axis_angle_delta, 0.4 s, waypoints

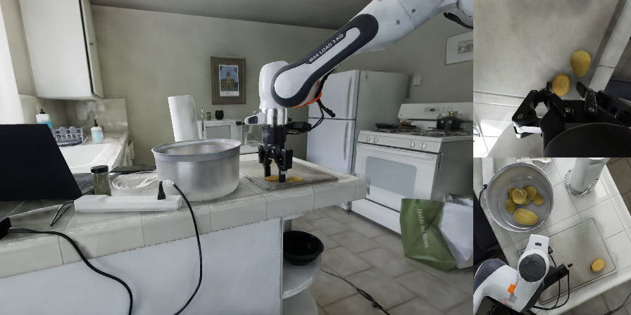R 643 70 15, -2 1 -100, -95 30 3, 69. Camera 219 692 243, 67 -71 -21, -73 -68 -3

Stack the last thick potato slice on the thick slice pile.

position: 0.4 -0.1 -0.6; rotation: -0.21 -0.80 -0.56 1.8; gripper: 6.2
